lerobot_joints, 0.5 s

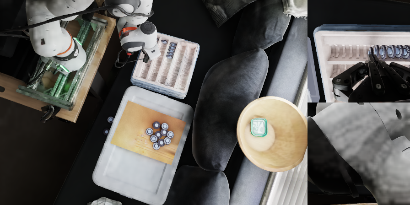R joints 34 51 -1 -140 -1 191 30, 325 210 -179, -1 0 -100, -5 100 0, 5. Camera 553 -318 1200, -7 20 -98, 94 34 0
{"j1.pos": 33.6, "j2.pos": 50.7, "j3.pos": -1.1, "j4.pos": -140.5, "j5.pos": -0.7, "j6.pos": 190.7, "j7.pos": 30.4, "grip.pos": 6}

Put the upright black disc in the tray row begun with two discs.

{"j1.pos": 33.4, "j2.pos": 52.0, "j3.pos": -1.1, "j4.pos": -139.5, "j5.pos": -0.8, "j6.pos": 191.0, "j7.pos": 30.4, "grip.pos": 0}
